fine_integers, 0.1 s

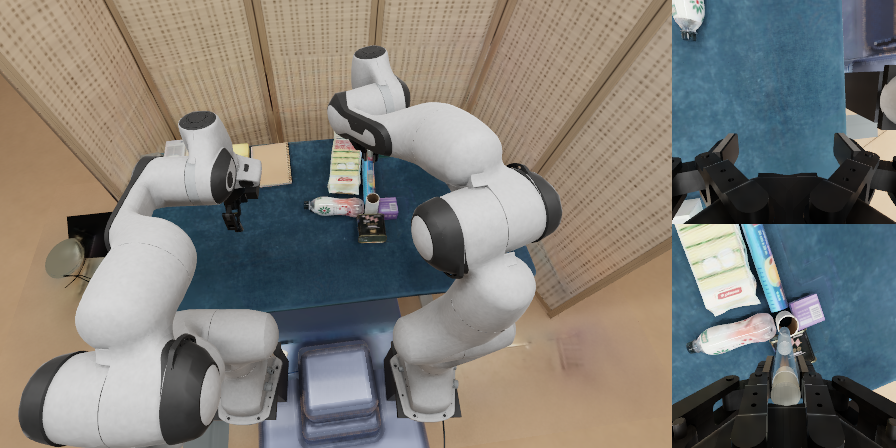R 525 -111 307, -3 -8 -100, -33 -94 8, 19. L 327 244 309, -1 -3 -100, -100 1 1, 85. Camera -196 -1 1126, 51 -1 -86, -2 -100 0
52548,-11085,30709,30159,-5169,-244,1935,32651,24436,30894,21918,-22098,155,8498

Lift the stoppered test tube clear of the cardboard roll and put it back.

52324,-11826,30191,30154,-5129,-168,45,32648,24435,30891,21918,-22098,154,8500
